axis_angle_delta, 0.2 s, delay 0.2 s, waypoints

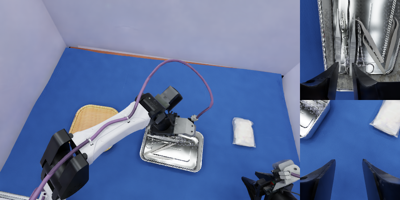R 236 -315 142, 74 40 -54, 47 -88 -1, 44. L 359 -17 64, 0 -40 -92, -100 2 -1, 21. Camera 143 -1 749, 45 7 -89, 17 -99 0

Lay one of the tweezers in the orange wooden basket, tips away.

right position: 0.0 0.0 0.0; rotation: -0.79 -0.60 -0.11 0.4; gripper: 4.3
left position: -0.4 -0.3 0.2; rotation: -0.52 0.68 -0.52 1.7; gripper: 2.1
